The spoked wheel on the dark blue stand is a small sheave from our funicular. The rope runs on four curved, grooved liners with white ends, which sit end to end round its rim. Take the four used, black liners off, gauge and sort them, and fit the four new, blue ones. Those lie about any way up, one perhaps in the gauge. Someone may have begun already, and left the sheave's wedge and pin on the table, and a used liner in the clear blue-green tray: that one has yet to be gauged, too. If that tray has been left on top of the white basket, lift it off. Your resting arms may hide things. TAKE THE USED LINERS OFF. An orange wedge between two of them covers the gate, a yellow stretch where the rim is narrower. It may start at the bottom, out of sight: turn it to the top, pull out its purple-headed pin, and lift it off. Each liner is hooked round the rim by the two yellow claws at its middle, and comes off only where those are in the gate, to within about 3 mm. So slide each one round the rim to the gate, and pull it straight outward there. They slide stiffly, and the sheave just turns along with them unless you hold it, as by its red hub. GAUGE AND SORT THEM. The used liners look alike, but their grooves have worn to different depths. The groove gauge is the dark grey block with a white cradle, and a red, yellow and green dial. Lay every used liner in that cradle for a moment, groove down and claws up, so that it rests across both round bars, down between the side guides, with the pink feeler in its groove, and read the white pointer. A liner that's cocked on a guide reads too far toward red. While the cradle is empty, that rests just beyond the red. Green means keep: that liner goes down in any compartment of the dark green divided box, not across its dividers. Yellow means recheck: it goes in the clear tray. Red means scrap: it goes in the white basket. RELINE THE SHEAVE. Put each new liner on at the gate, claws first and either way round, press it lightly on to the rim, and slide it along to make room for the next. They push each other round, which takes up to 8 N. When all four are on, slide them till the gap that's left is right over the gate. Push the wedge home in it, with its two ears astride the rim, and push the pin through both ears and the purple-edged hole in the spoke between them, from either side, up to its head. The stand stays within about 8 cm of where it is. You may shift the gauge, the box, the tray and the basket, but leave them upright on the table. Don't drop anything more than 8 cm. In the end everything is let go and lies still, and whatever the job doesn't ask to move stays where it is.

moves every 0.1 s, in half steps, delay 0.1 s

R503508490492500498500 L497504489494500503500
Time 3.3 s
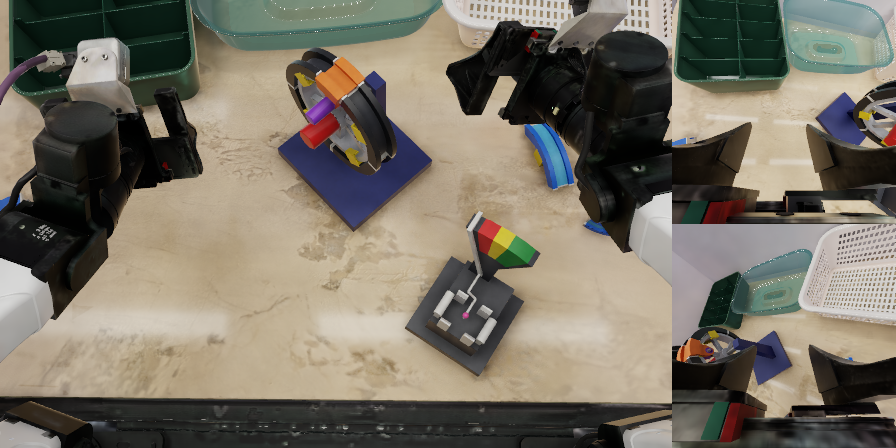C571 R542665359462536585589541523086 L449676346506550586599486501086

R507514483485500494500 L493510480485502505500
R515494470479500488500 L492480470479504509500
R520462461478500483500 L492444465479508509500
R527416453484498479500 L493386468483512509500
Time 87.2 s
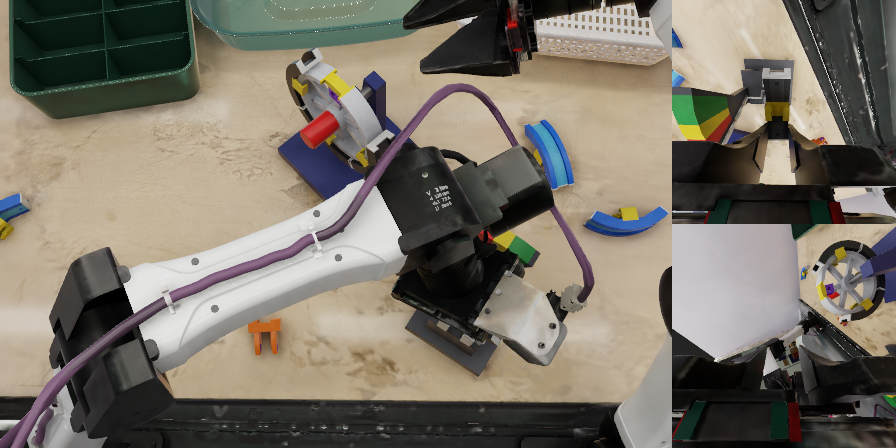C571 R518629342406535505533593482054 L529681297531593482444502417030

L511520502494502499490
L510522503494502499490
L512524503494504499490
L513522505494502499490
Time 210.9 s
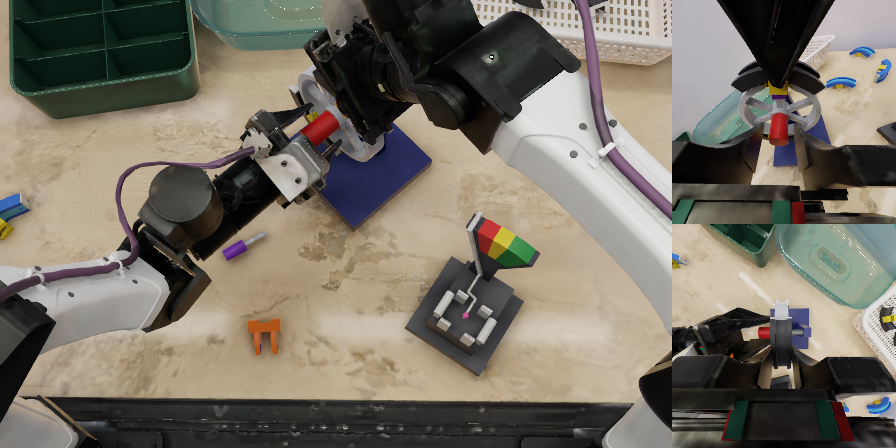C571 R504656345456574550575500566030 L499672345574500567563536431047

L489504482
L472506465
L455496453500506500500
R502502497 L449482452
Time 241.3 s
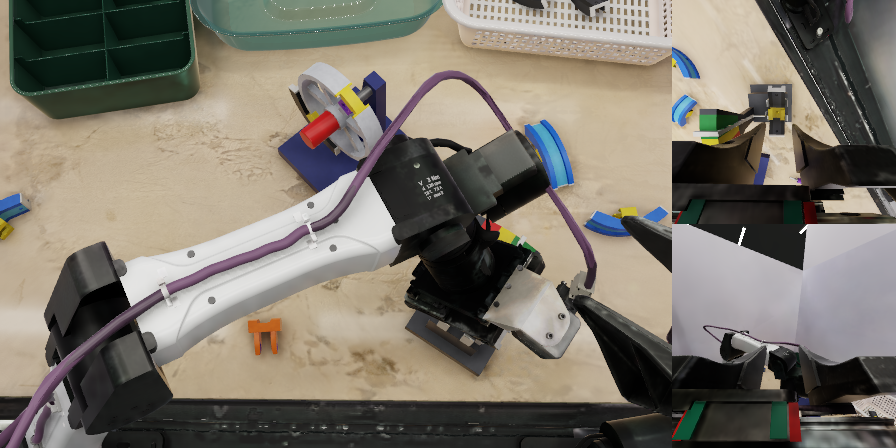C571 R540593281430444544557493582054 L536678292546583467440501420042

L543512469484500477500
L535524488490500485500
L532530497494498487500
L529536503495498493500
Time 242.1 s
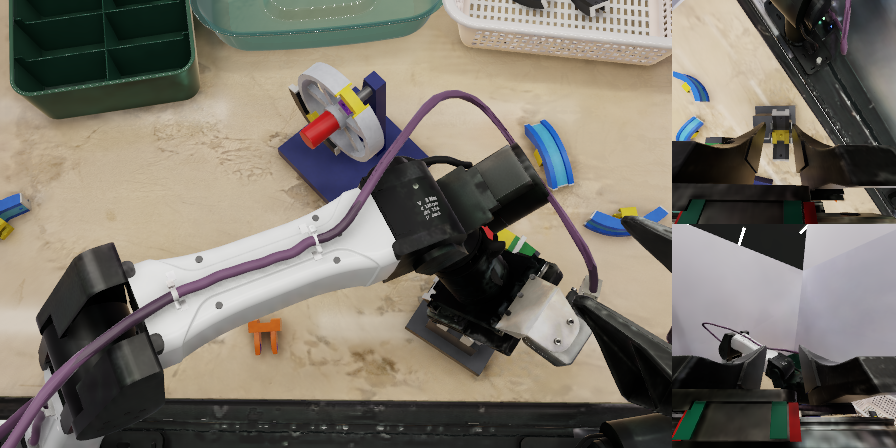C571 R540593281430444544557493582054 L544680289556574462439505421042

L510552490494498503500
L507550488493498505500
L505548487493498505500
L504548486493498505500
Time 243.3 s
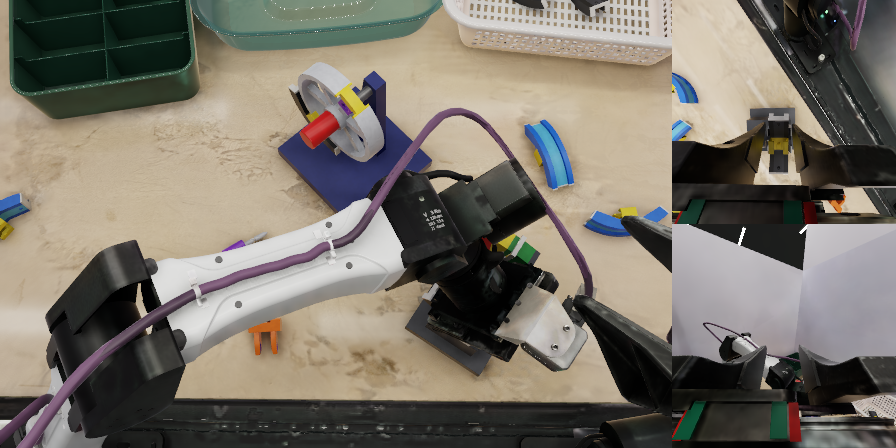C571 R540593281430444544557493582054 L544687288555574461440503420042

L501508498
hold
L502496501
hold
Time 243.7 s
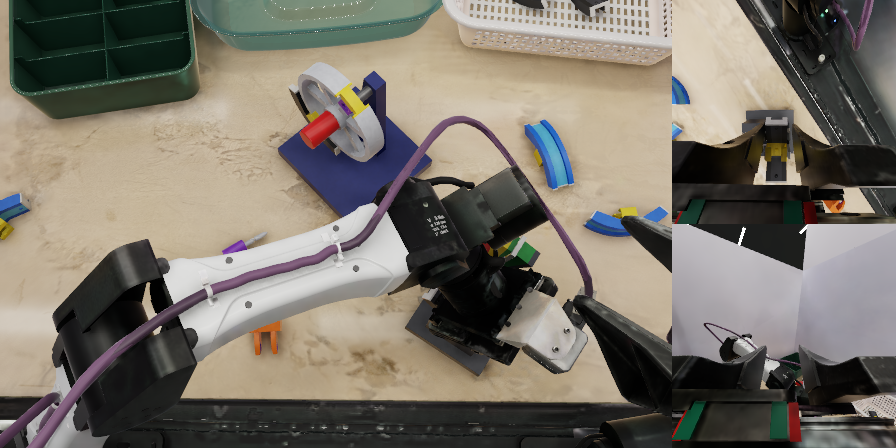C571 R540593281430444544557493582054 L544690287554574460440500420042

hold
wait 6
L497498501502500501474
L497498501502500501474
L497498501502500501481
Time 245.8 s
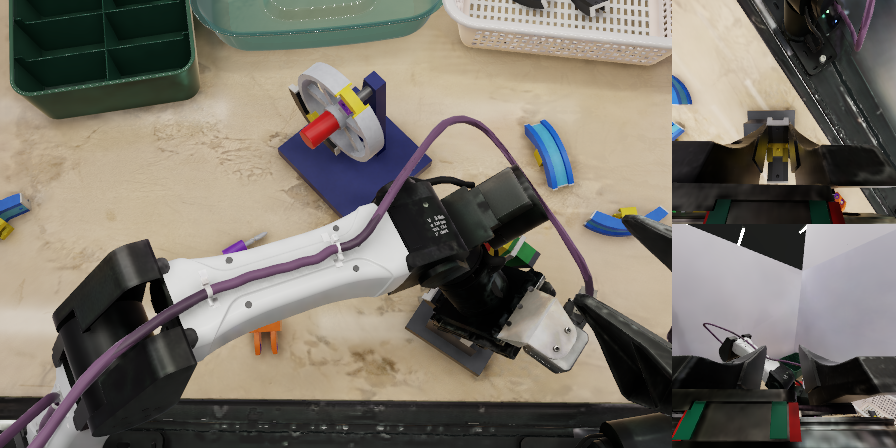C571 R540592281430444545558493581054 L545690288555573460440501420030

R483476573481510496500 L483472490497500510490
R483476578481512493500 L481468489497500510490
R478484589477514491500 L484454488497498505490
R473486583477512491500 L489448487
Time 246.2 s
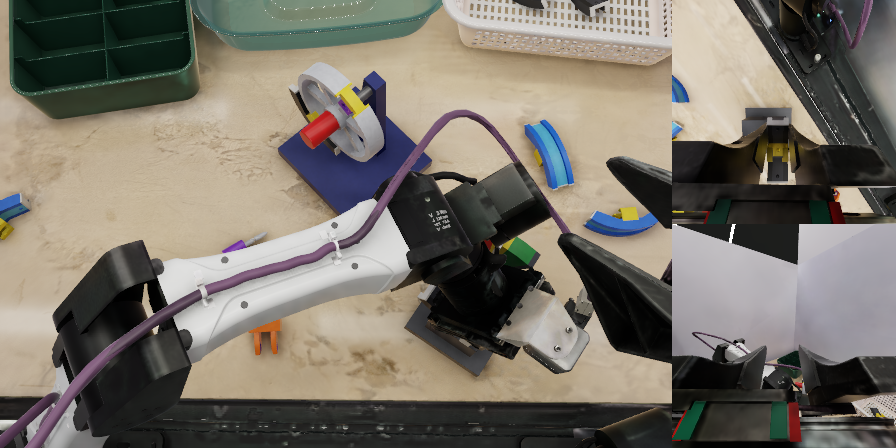C571 R537588291431449551560500580054 L542688287551575459440497420030

R467474573480506491500 L501432491501500494490
R466474575481506489500 L510420494505500487490
R466480579481508489500 L511422497506498485490
R464486574480506486500 L509430496506498485490
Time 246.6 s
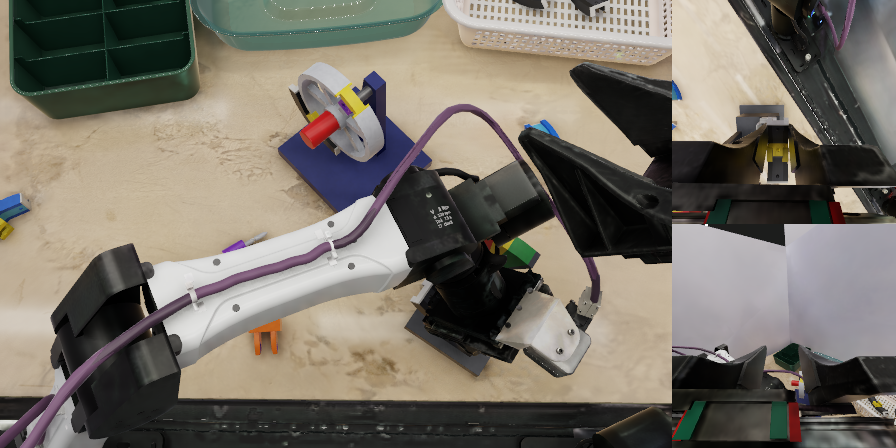C571 R533585303431458559563507578054 L541684285549576457440493420030

R462492570480506486500 L494434490504496486490
R463494569481506485500 L480436486503496488490
R462498566482504483500 L466434478502496489490
R461504563482504483500 L447438476501496491490
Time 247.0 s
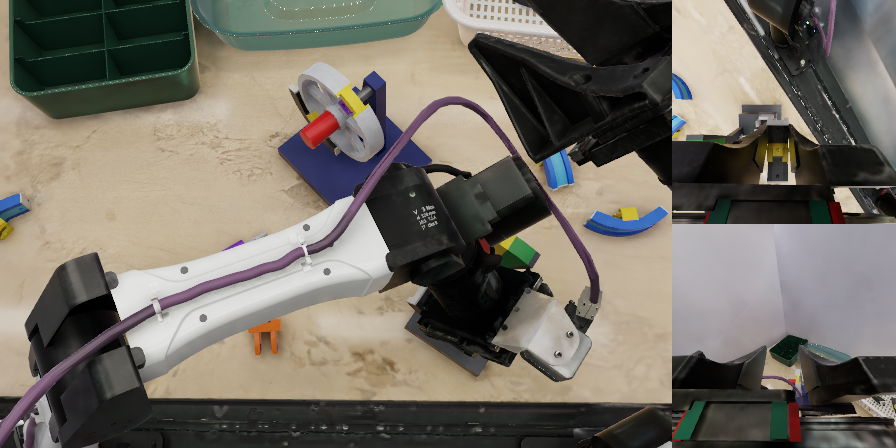C571 R526585317431471567566513574054 L539677284551575458441496420030

R460510560483504481500 L433448475498496492490
R459518555483502481500 L424456475497496494490
R470506531492500486500 L443466483497496494490
R471510530493500484500 L444468497495496493490
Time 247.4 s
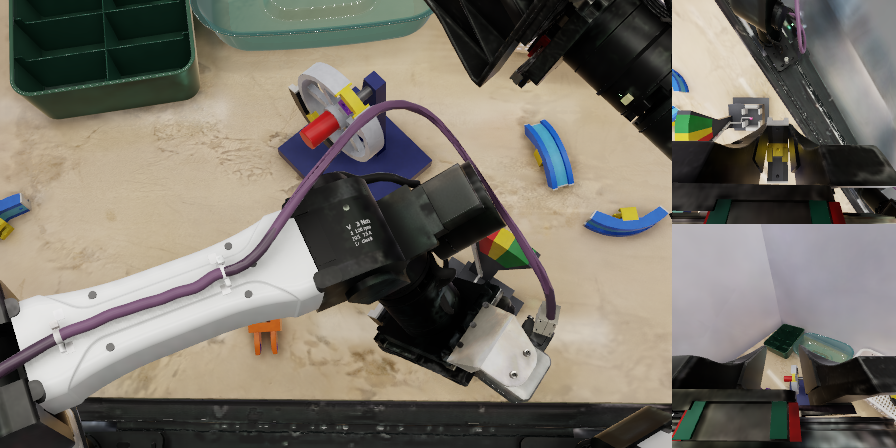C571 R519589333432489572570516569054 L527669278553574458441497419030

R467518529493500484500 L437472510493494492490
R460520537492500482500 L421478517492494493490
R466516527495498485500 L439478513495496493490
R470528524494498483500 L442476520497498489490
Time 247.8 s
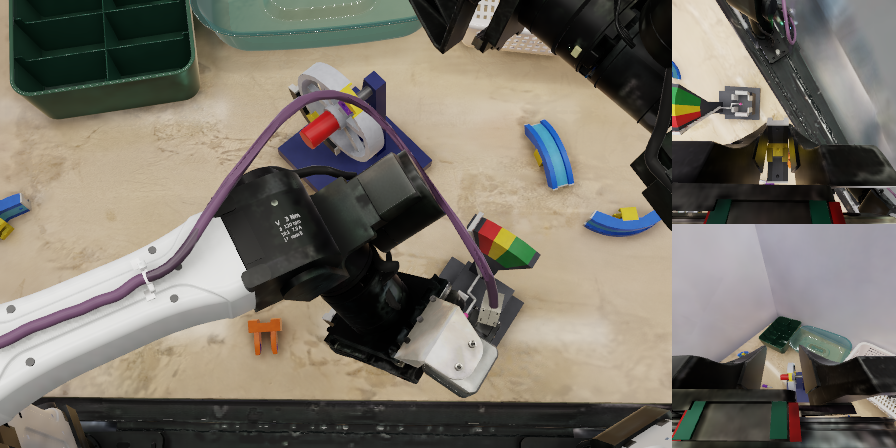C571 R515593339433498574573516567054 L518665278555572458444494417030

R469530521494498483500 L443482527496498486490
R463532525495498481500 L427490539495496488490
R460544525493498480500 L424490551496494486490
R461558524492496477500 L430488554497494485490
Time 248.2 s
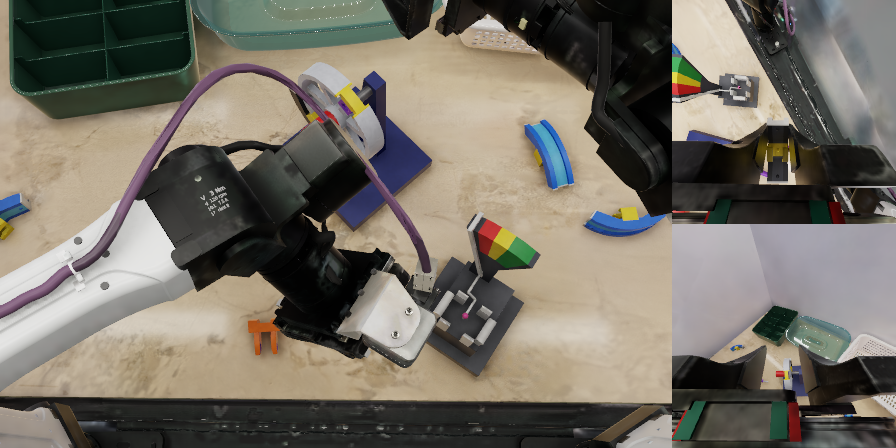C571 R511601346434510575575514564054 L508662282559569458448493415030

R464562518492496477500 L435492557496496484490
R467558513496496479500 L439500562496494484490
R467554509498496480500 L444502565496494484490
R466556506498494480500 L448504567497494485490
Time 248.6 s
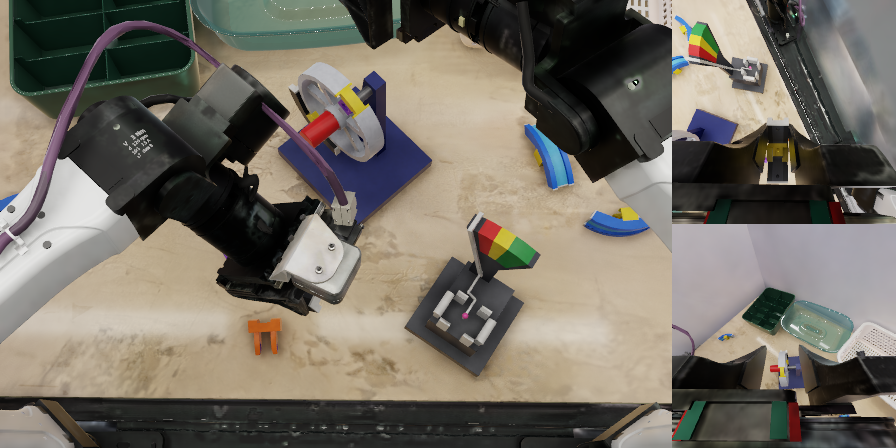C571 R505616352438527573578510562054 L495659294566565463455494411030

R474536501501494487500 L467506545498498487490
R475546499499494486500 L471508550497496489490
R474554497497494485500 L472506560496494486490
R470570496495492481500 L465504577497490485490
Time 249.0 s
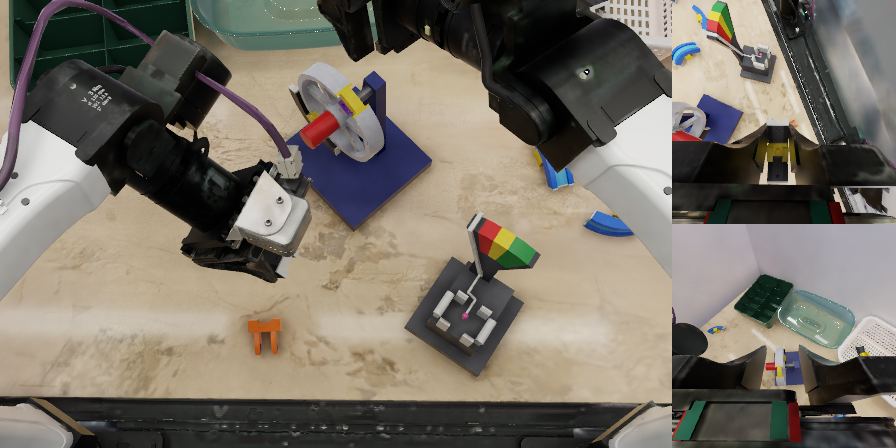C571 R503625354440535572578505562054 L488661301571562465460494409030

R472564496496492484500 L473502567499492486490
R474564492495492485500 L475502564500494484490
R479554488495492488500 L475500567500492484490
R476550486496492491500 L469502581501488482490
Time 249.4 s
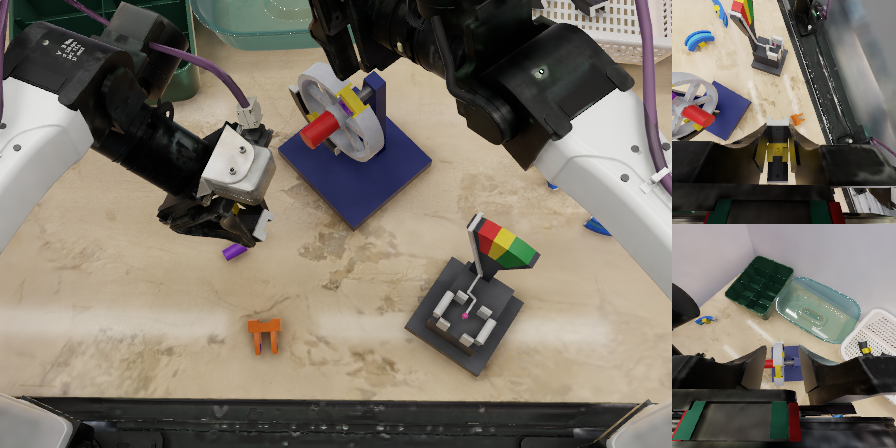C571 R501634355443542570578502562054 L483662310575559468466493406030

R476538486497490494500 L473504570501488487490
R479528488499492495500 L474506568500490484490
R481514489501492498500 L476502569500490484490
R484504488503492499500 L472504585501486482490
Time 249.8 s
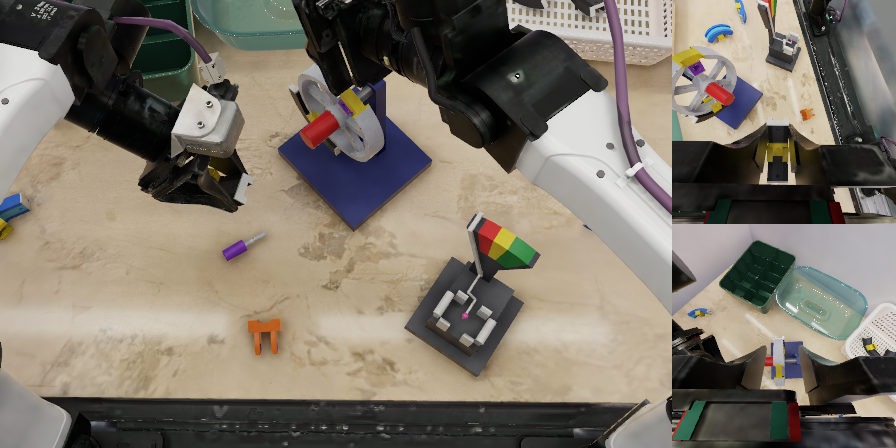C571 R499642355445548568578500563054 L477663322580554474473493404030

R483502486502492501500 L474506573500488484490
R484502488502492501500 L475508571502488485490
R484500488502492501500 L474504573502488485490
R484500488502492501500 L469504586503484483490
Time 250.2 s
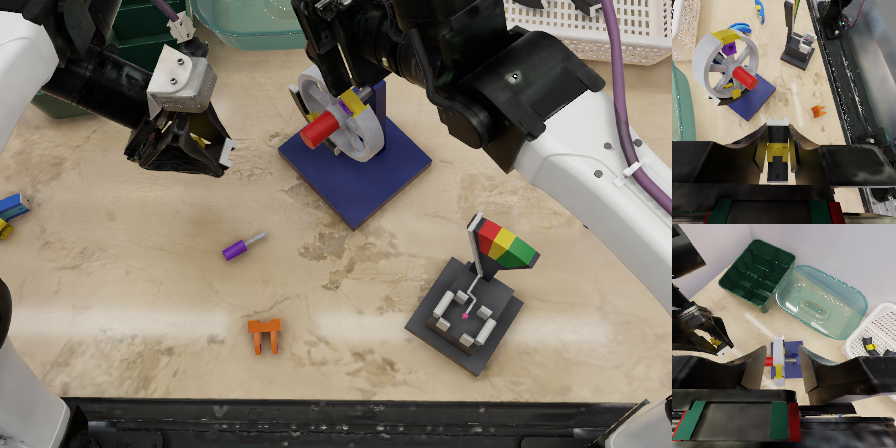C571 R499642355445548568578500563054 L473665333584550479480493402030

R484500488502492501500 L471506574502486485490
R485500489502492501500 L472510572500486484490
R489498491502494501500 L473508575500486484490
R493494496 L470508589501484482490
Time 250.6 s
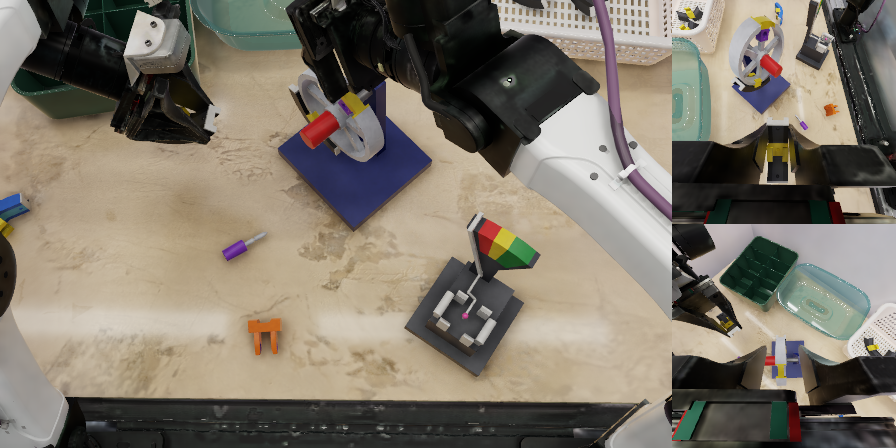C571 R498643353444549567577499564054 L468666344587546486487494401030

R496490500 L472508572502486485490
R496490500 L471510571502484485490
R496490500 L471508571502484485490
R497490501 L466506591504480481490
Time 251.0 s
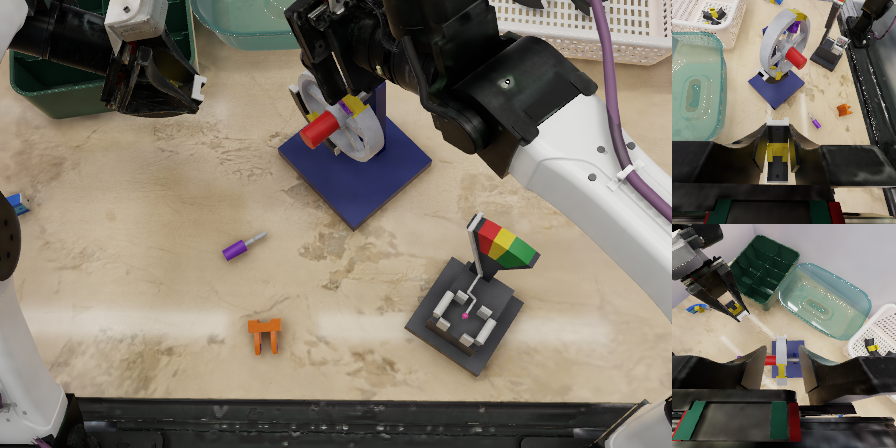C571 R498643353444549567576499565054 L464668353590543491494494400030

R498492499 L469510581502482485490
R500494500 L466514582502482485490
R500494500 L467512580504482486490
R501496498 L467508585506482485490
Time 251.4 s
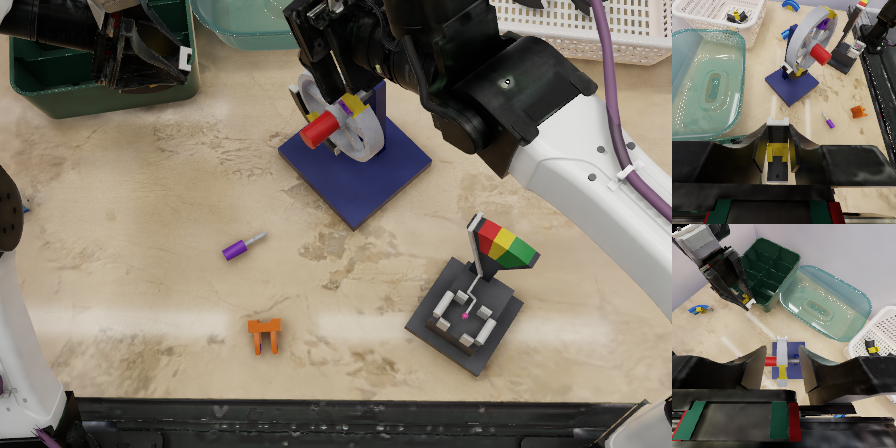C571 R497643353443548567576499565054 L459670363592538499501494400030

L466510579506482485490
L474508561505486487490
L477508551504488489490
L480506546506490490490
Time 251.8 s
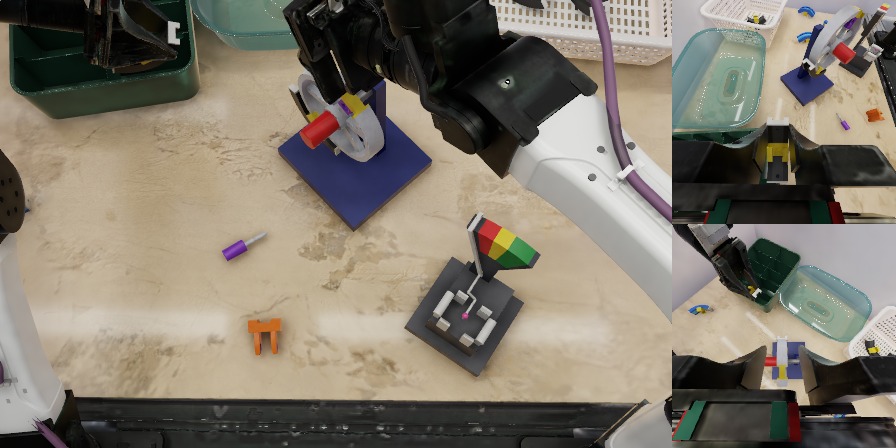C571 R497643353443548567576499565054 L455672374594534507509496400030

L480506546508492491490
L477508544507492492490
L477508540507492492490
L480508535504494493490
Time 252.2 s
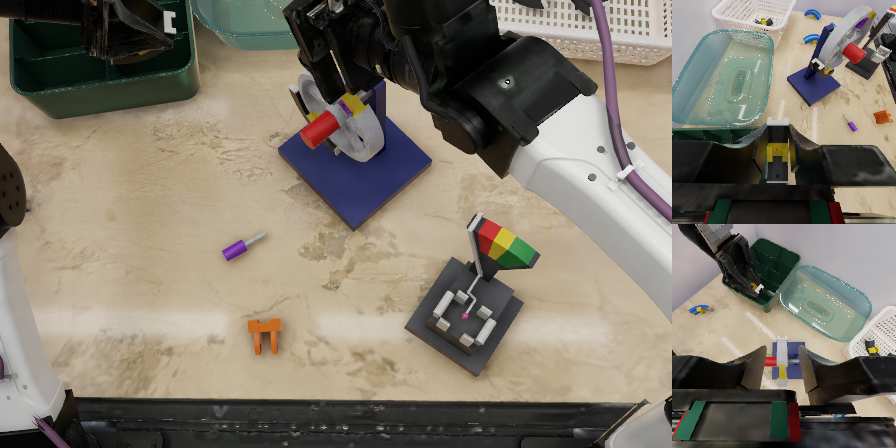C571 R497643353443548567576499565054 L453673378594533510511497401030

L481506533504494493490
L484506532504494493490
L485508522501494494490
L485508519501494494490
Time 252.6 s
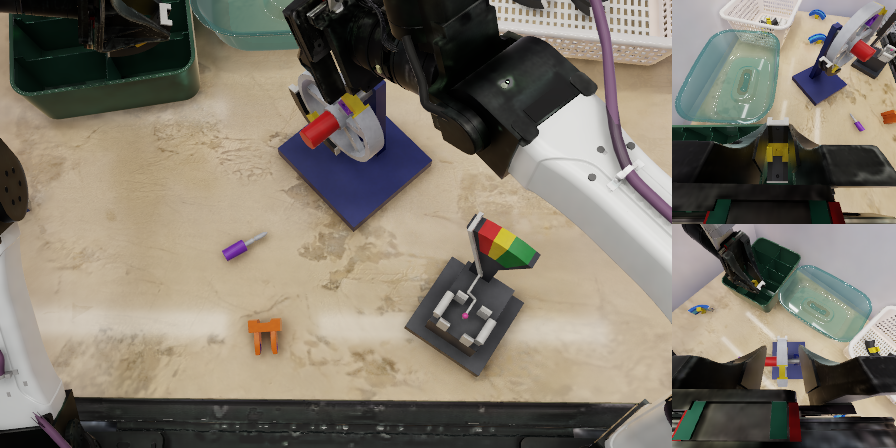C571 R497643353443548567576499565054 L452673381594532512513498401030

L485506519504496493490
L486506517504496493490
L488506516503496495490
L488506516505498496490
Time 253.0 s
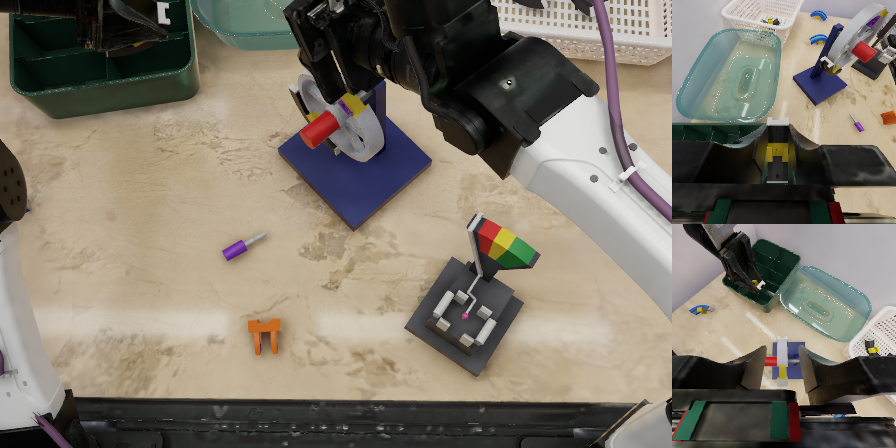C571 R497642353443548567576499565054 L451673381594532512514498401030

L491506516503498495490
L491506516503498495490
L491508511503498495490
L493502508
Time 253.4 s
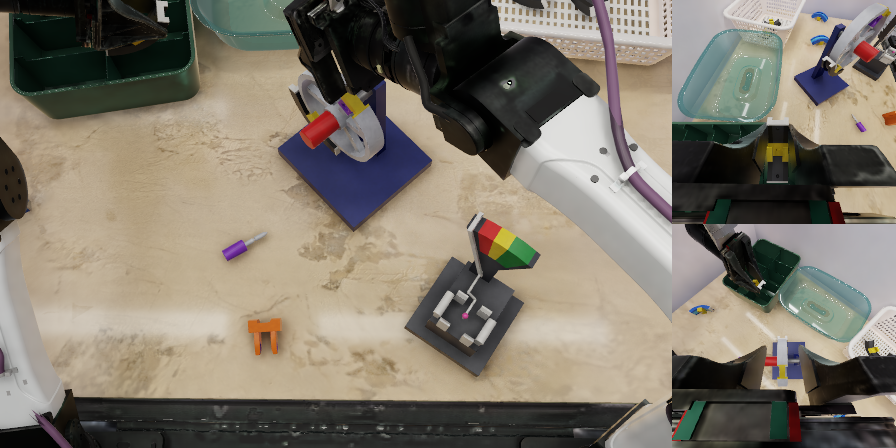C571 R497642353443548567576499565054 L451674382594531513514497401030

L497498505
hold
hold
hold
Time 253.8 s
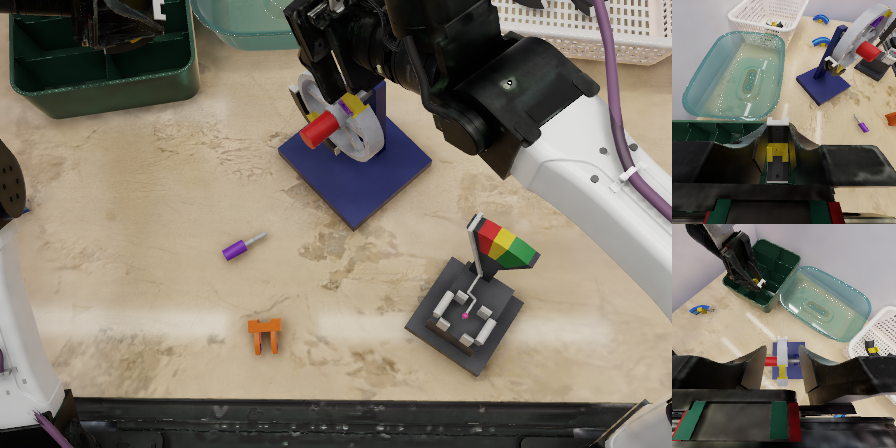C571 R497642353443548567576499565054 L450674383595529514515498401030

hold
L501502498
hold
L501504498
L501502498
hold
L501506498
L502510497
L500516500500502500490
L498518503
L497516512508502502490
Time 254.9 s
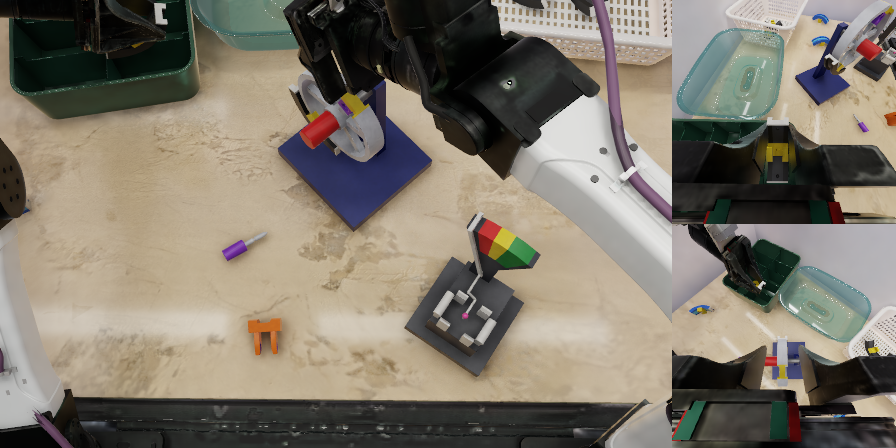C571 R497642353443548567576499565054 L450676383595529513515497401030

L496518519511502502490
L495524516511502502490
L496532514510502503490
L497526510508500502490
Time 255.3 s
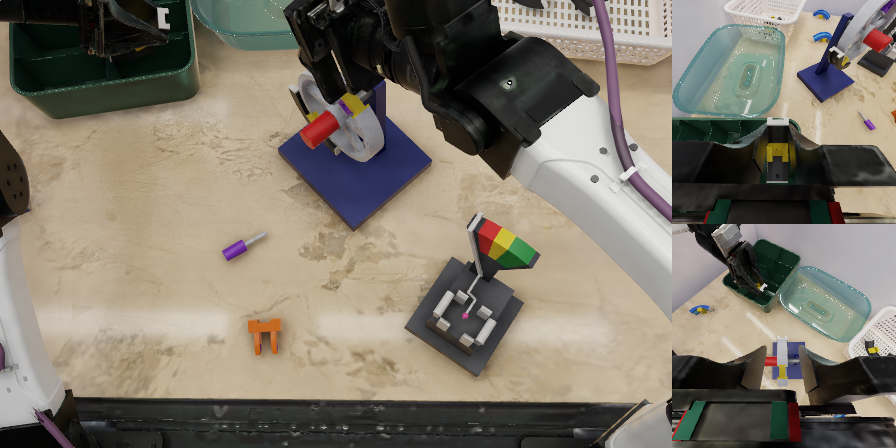C571 R497642353443548567576499565054 L450680384595529513514499401030

L498528503
L500528500
L496528500501500505490
L494528499499500509490
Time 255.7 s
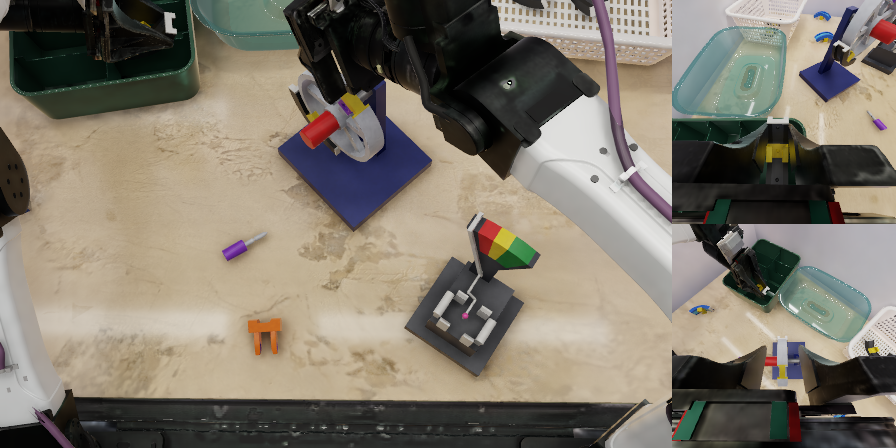C571 R497642353443548567576499565054 L450683385596525513514501401030

L492526498497500510490
L493532496497500510490
L494538494495500509490
L492544493494500510490
L493544492492498509490
L493544492491498511490
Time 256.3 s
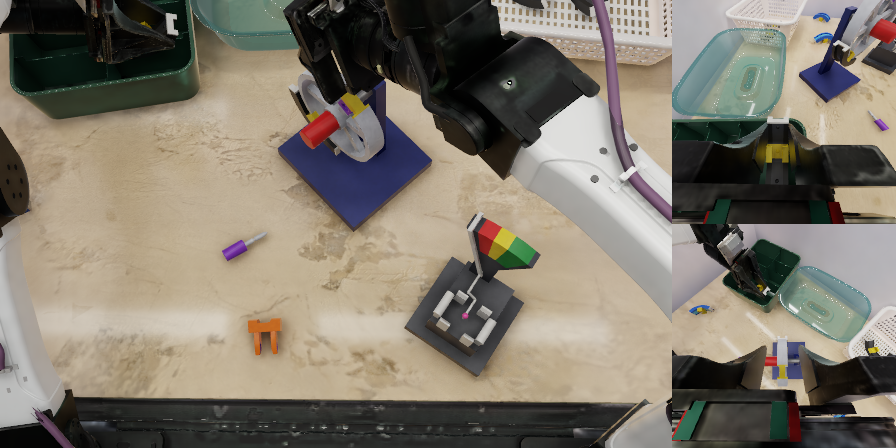C571 R497642353443548567576499565054 L451683385596524513513502401030

L491542492491498511490
L489536491491498516490
L489534491491498516490
L489536491491498516490
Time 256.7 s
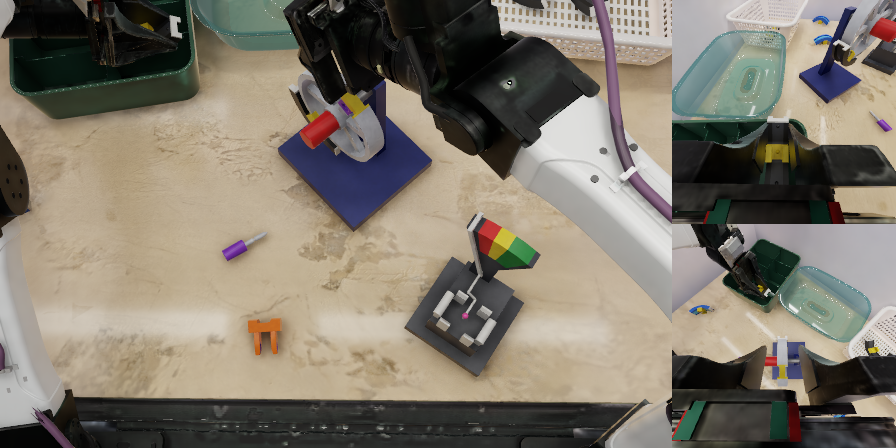C571 R497642353443548567576499565054 L451684385597522513513502401030

L489534491490498517490
L489534491490498517490
L489530491489498515490
L488528493489498515490
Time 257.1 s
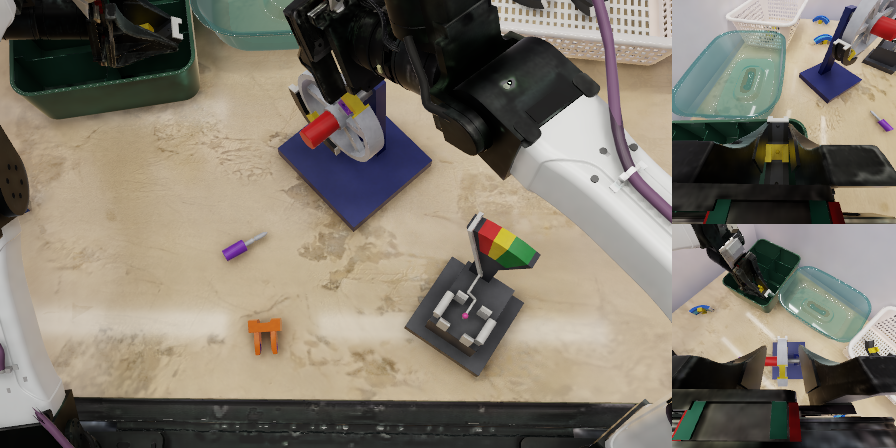C571 R497642353443548567576499565054 L451685385597522513513503401030

L488526493490498513490
L493514496493498508490
hold
hold
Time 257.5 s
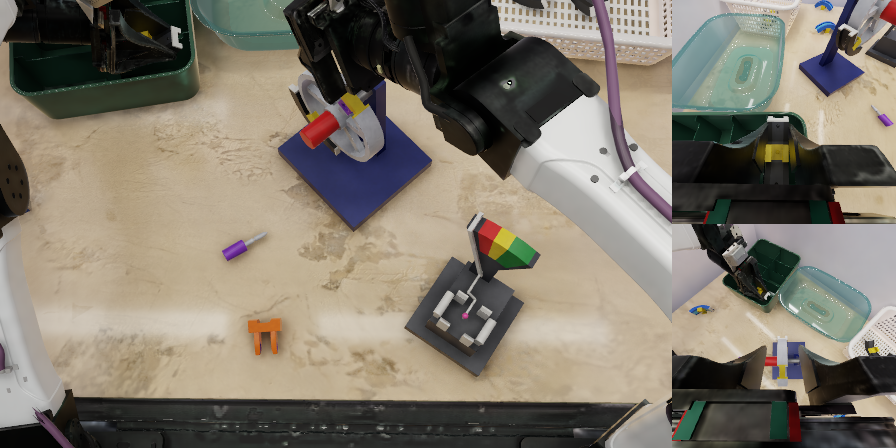C571 R497642353443548567576499565054 L450688384595528513513500401030

L498500499497500501514
L498500499497500501509
L498500499497500501507
L496502507
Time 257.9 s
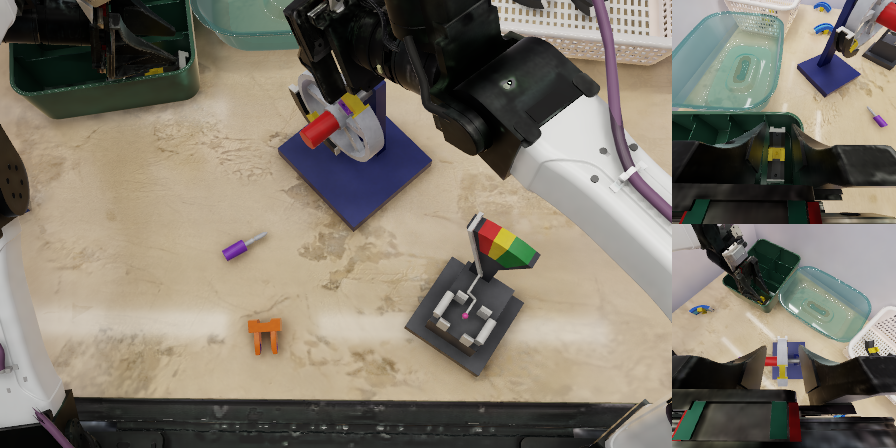C571 R497642353443548567576499565054 L450688383595529512514498401039

L499502506
L499502506
L500502504
L500502504
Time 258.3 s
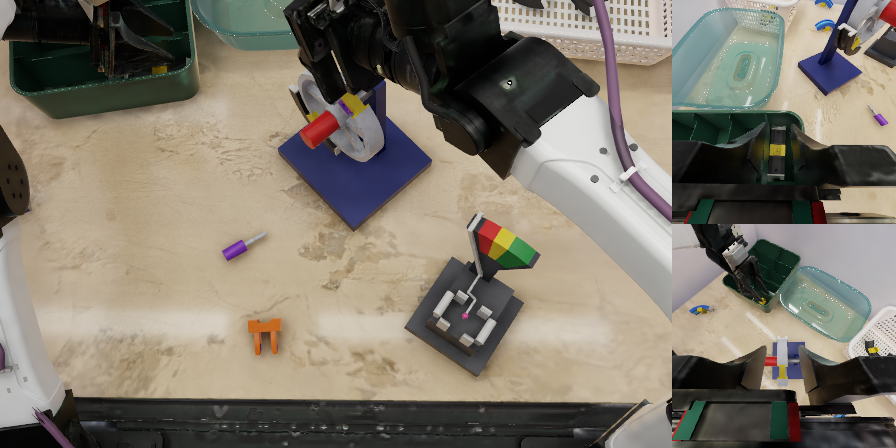C571 R497642353443548567576499565054 L450688383594530512514498401038

L500502504
L500502504
L500502500501500498500
L502502497499500497500
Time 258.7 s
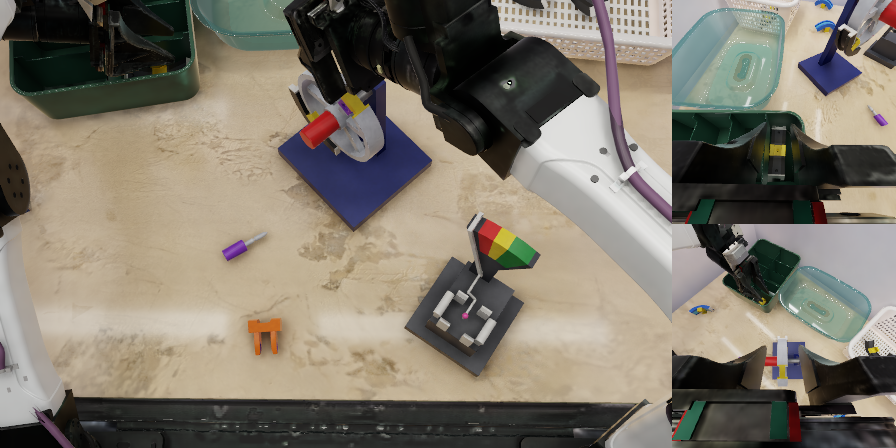C571 R497642353443548567576499565054 L450688383595530512514497401038

L502488489494500499500
L503472483490500497500
L503448488492500498500
L502422492497500498500
